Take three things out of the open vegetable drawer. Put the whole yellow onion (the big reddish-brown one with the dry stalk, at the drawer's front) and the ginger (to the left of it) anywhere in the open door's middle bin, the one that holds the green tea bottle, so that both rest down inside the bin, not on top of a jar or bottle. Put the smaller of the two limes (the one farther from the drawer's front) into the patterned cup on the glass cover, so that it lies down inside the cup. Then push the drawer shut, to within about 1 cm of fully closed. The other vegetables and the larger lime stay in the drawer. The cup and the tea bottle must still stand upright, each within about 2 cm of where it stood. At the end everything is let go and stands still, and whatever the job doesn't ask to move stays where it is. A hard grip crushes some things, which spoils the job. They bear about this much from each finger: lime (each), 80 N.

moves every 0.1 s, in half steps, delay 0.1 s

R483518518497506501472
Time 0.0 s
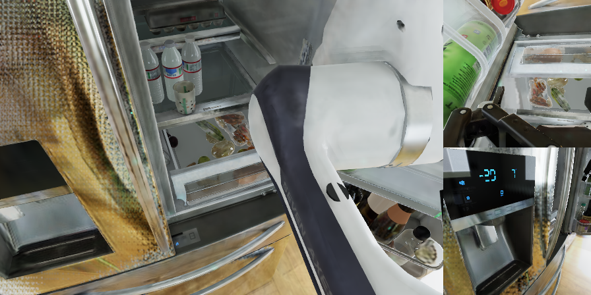C548 R544599343508592538404517479088e542568202

R463534536495512502472
R439562564490522502474
R419580588489528504484
R412594609486532507493
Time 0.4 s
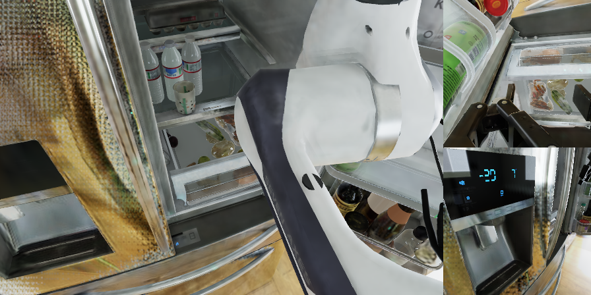C548 R538606348509594534402515486059e540567208

R412598622485536508500
R417600631484538510500
R417600636483538512500
R416600638484538515500
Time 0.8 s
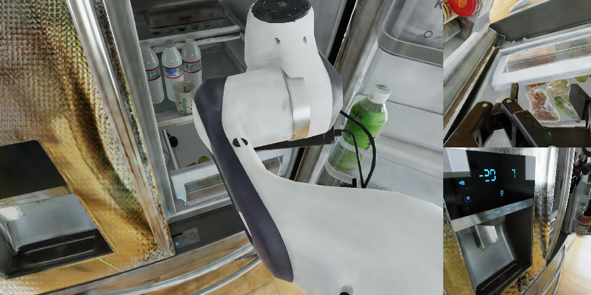C548 R526623363511596525401511502060e535566227

R416600638483538517500
R417602636483538518500
R416606633483538518500
R418612625483538518500
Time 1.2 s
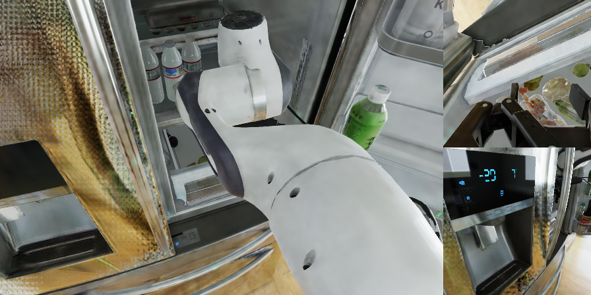C548 R514640380507599516402504519060e530571250

R419616617483538518500
R425614600483538518500
R432610585483536518500
R446584563487530514500
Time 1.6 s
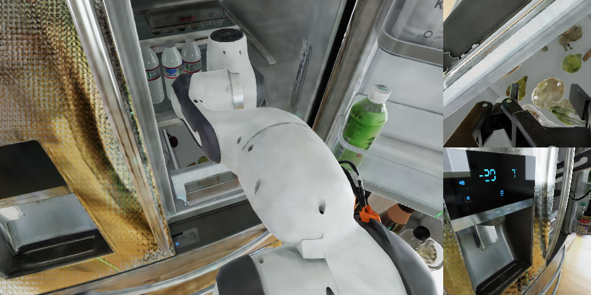C548 R504660394501600507407498536060e526581270

R459560545490524511500
R472526527492516507500
R480502515495510506500
R485488508496506505500
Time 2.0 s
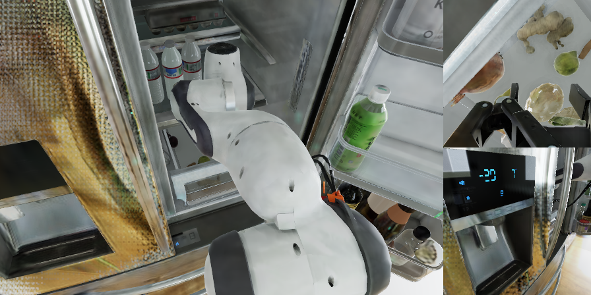C548 R501669399498600504410497543060e524588278

R488484503497506505500
R488486501498504504500
R491490500497504503500
R493492501
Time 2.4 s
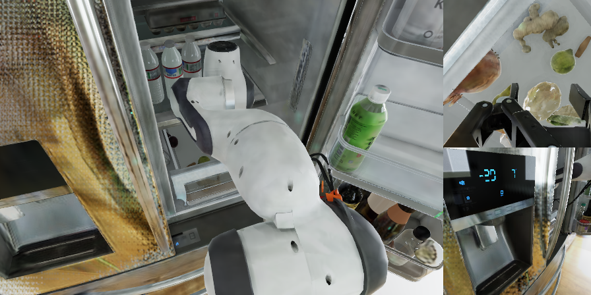C548 R500668399497600504411496545060e524589279

R495496502
R497500503
R497502503
R499502502
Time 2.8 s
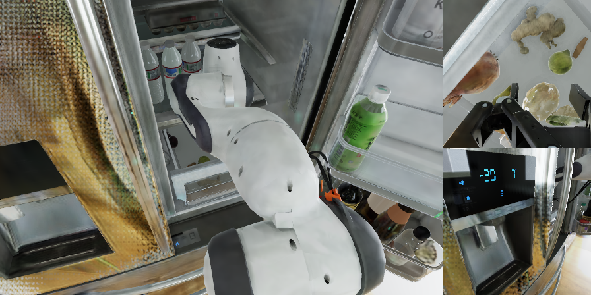C548 R499667400497600502411496546060e524590280

hold
hold
hold
hold
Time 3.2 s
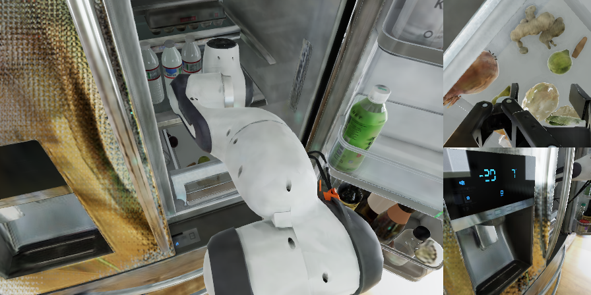C548 R499667400497600502411496546060e524591281

R494526499498508504500
R484552501495514506500
R471586504490522511500
R465612510490528513500
R460618519491532514500
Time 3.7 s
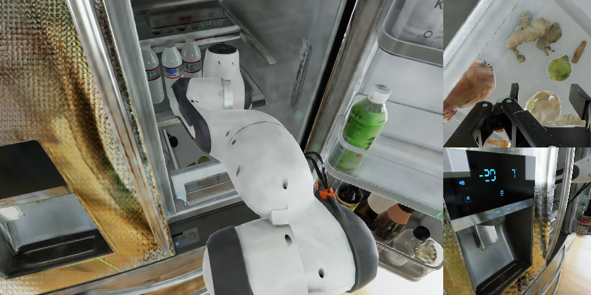C548 R496676399492600498416495554060e523594283

R461612528492532512500
R463590536494530508500
R465570543495526506500
R468554545497522503500
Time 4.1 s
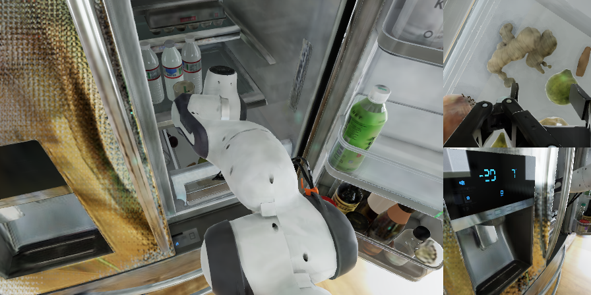C548 R491691401487599493425495566060e522602289

R472546542497520503500
R479542532497516501500
R485544524496514500500
R492536516498508499500
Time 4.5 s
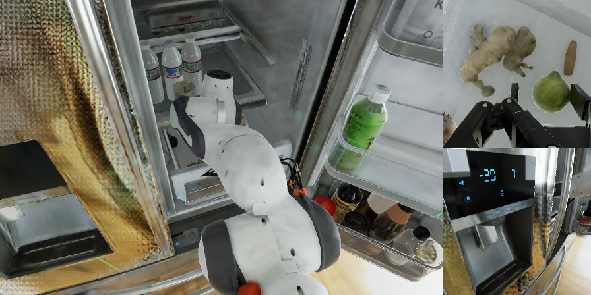C548 R487697405485599493431495573060e520609293

R496520514
R498506510
R498498508
R497496505501502498460
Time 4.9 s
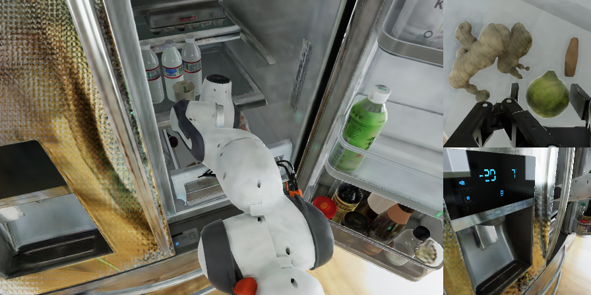C548 R486700406485599493433495574060e520613295

R498496504500502500460
R499500502500500500460
R502502501500500500460
R502504501501500498461
